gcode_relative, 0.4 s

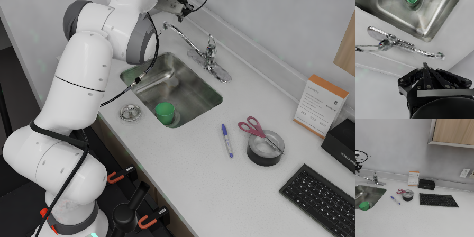R 699 443 167, 28 13 -95, -42 91 0, 0. Camera -50 -527 968, 40 53 -75, 79 -61 -1

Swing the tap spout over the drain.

G91 G1 X10.1 Y3.2 Z-45.1 A-0.1 B-0.1 C-0.2 S0.4
